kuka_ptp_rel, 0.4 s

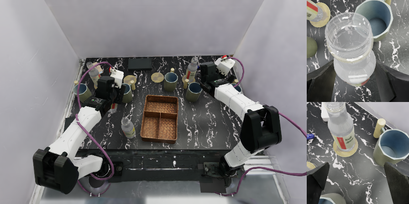R joints 17 97 70 -13 55 34, 444 -307 181, 65 -67 -35, -71 -70 1, 90. L joints -15 70 54 -23 -13 9, 346 262 172, 79 3 -61, -17 -95 -26, 59. Camera -98 44 853, 50 1 -86, 1 -100 -1

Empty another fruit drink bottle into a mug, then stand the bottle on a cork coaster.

R: GRIP(90.8)
L: PTP_REL {A1 5.88, A2 1.13, A3 -1.42, A4 2.65, A5 5.54, A6 4.20}
L: GRIP(17.6)
